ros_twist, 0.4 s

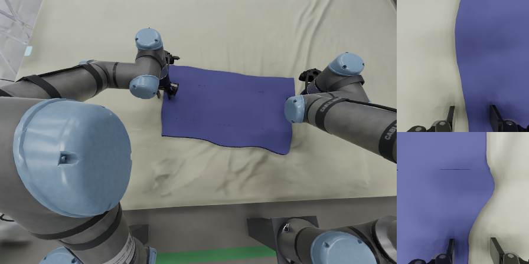R 485 -419 16, 1 0 -100, -18 -98 0, 44. L 588 134 15, 0 0 -100, -18 -98 0, 44. Camera 138 20 751, 35 -3 -94, -5 -100 2

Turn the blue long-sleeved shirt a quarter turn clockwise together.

right_twist: {linear: {x: -0.001, y: 0.000, z: 0.000}, angular: {x: 0.00, y: 0.00, z: 0.00}}
right_gripper: {position: 0.004}
left_twist: {linear: {x: -0.001, y: 0.000, z: 0.000}, angular: {x: 0.00, y: 0.00, z: 0.00}}
left_gripper: {position: 0.004}
